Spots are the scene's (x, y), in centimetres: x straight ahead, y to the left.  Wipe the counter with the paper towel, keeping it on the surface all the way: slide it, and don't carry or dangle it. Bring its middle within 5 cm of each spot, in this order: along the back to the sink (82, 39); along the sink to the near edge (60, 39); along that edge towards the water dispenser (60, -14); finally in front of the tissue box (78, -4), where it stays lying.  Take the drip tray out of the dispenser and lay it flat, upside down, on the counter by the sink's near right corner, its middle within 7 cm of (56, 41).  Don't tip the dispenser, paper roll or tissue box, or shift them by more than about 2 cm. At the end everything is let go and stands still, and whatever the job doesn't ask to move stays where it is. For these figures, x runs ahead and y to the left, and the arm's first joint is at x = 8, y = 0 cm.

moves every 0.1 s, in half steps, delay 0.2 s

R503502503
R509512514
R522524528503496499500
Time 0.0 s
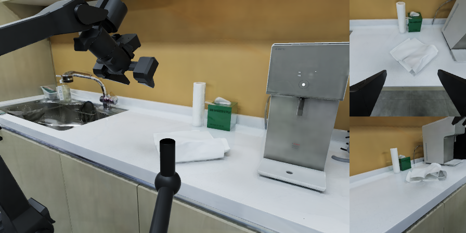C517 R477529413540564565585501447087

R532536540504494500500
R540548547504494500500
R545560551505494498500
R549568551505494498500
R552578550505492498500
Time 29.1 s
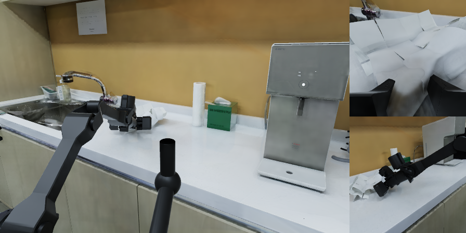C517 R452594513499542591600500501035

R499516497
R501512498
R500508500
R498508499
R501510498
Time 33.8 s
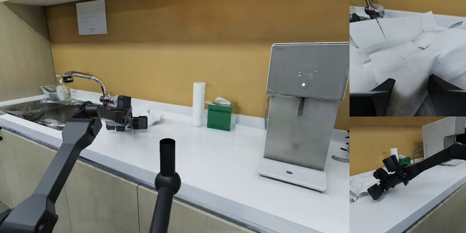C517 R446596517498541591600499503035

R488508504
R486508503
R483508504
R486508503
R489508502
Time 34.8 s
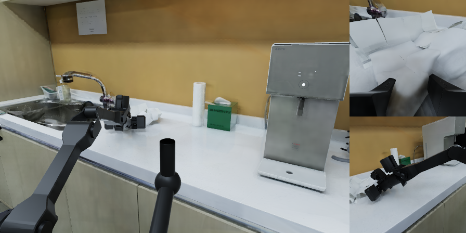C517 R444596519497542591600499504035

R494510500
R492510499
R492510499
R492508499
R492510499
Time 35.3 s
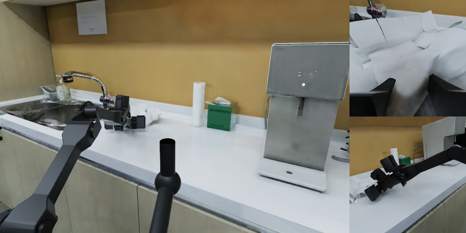C517 R443596519497542591600499504035

R494508500
R492510499
R492510499
R494510500
R496508500
R494508500
R494508498
R494508498
R492510499
R494510500
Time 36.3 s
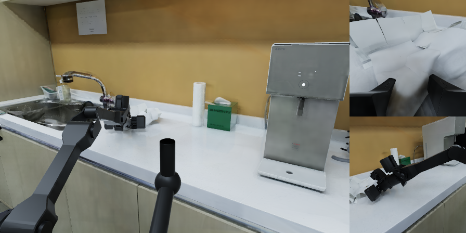C517 R443596519497541591600499504035

R494508500
R494508500
R494510498
R494508500
R494510498
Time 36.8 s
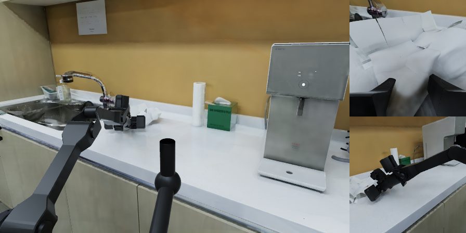C517 R443596519497542591600499504035

R494510500
R494510500
R494508500
R494508500
R494508498
R498508499
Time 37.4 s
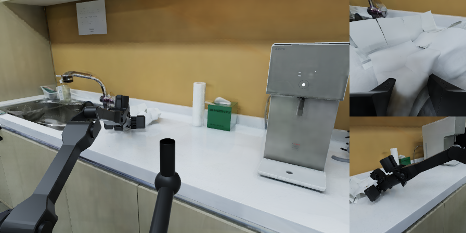C517 R443596519497541591600499504035

R494510500
R496510499
R496508500
R496508499
R494510498
R494510498
R496510500
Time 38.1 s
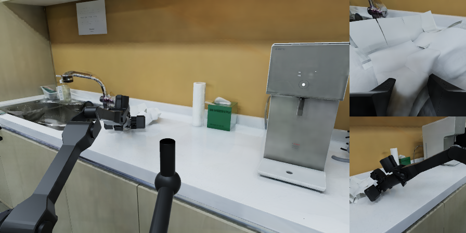C517 R443596519497541591600499504035

R496510500
R494508498
R494508498
R494510498
R496510500
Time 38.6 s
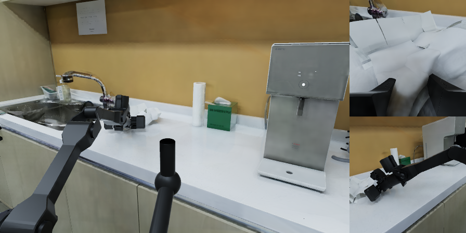C517 R443596519497541591600499504035

R496510500
R496508500
R496508499
R494508498
R496510499
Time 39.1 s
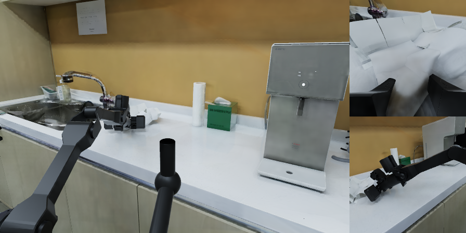C517 R443596519496542591600499504035

R494508498
R496508499
R496510499
R498508499
R494510498
R496508500
R496510500
R498508499
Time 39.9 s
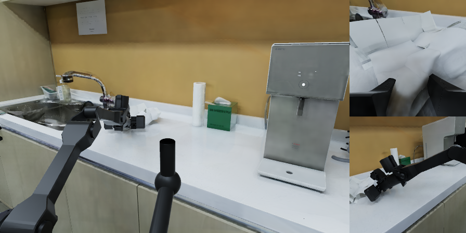C517 R443596519496541591600499504035

R494510498
R496512499
R496510499
R496508499
R496508499
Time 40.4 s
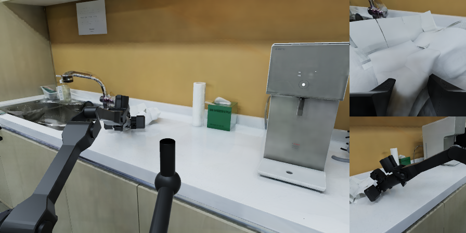C517 R443596519496541591600499504035

R498510499
R494508498
R489510489
R484516479
R481520476
R484522479
R483518478
R480518475496498500500
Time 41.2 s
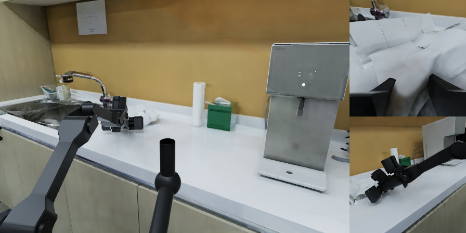C517 R441595516497540592600499504035

R478518472494498500500
R480516473
R478516472
R477516472
R478516472
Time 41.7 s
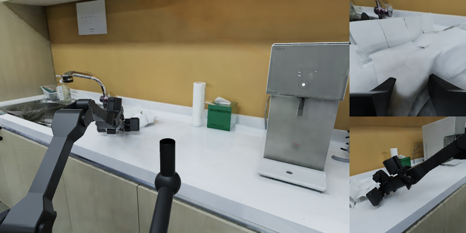C517 R437596510497541591600498505036

R478518472495498502500
R479520471493498502500
R479520471493498502500
R478514472
R479516471
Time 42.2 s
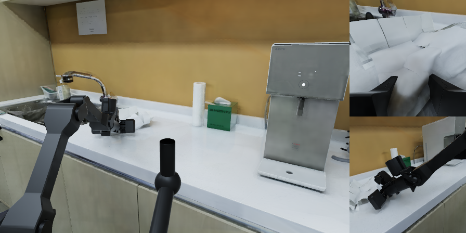C517 R433596504496541591600499505036

R479516471
R479518471
R478518472
R481518471494498500500
R478514472494498500500
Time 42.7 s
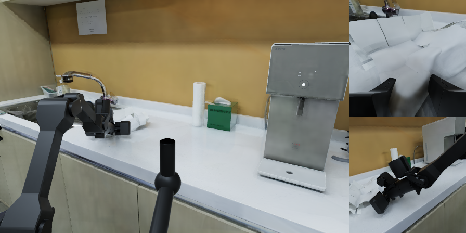C517 R429596498496541591600499505036

R477516470494498500500
R479518471
R477516470
R479518471
R479516471
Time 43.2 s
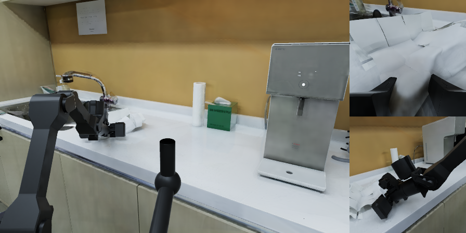C517 R425596492496542590600498506036

R482514469
R477516470493498502500
R479518471493498502500
R482516474
R482516474
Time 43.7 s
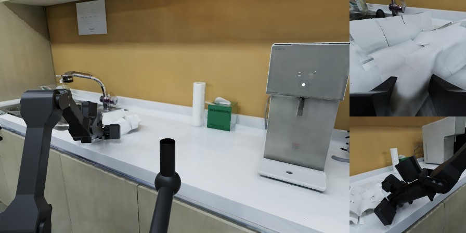C517 R421596486495543590600499506036

R483516476
R485516477494498500500
R484516479494498500500
R486514482
R488516482
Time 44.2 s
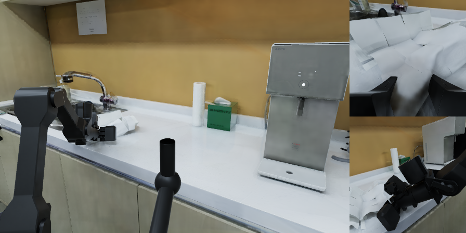C517 R418596481495543590600498506036

R488516482
R489518483
R489516485
R491516486
R490516488
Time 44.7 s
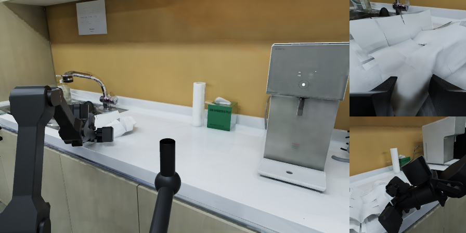C517 R416596479495544590600498506036

R491514486
R492516486494500500500
R490516488493498502500
R489514489
R492516488
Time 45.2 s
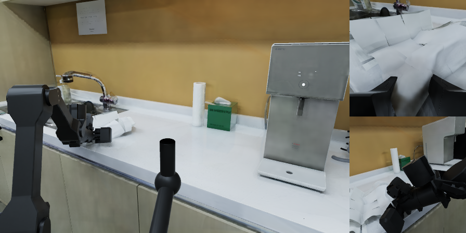C517 R414596477496544590600498506036

R491516486
R489516485
R491516486
R490516488
R493516491
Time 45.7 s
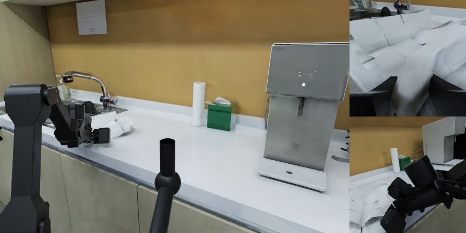C517 R413596475495544590600499506036

R494516493
R494514493
R496514494
R496516494
R496516494
R494514493
R494514493
R496516494
R496516494
R494516493
R494514493
R496514494
R505516487496500500500
R514516480496502500500
R521518478496504500500
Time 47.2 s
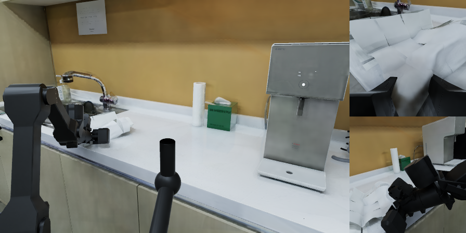C517 R413596474495544590600499506036

R528516478496506499500
R532516478494508500500
R532516478494508500500
R532514478496508499500
R530516477496506499500
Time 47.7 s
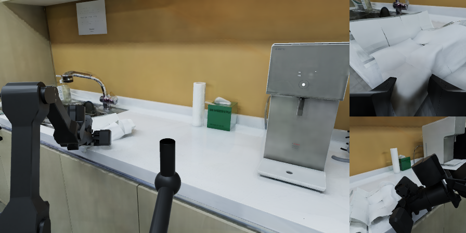C517 R416596470496544590600500505036

R532516478494508500500
R532516478494508500500
R534516479496508500500
R534516479496508499500
R532514478496508499500
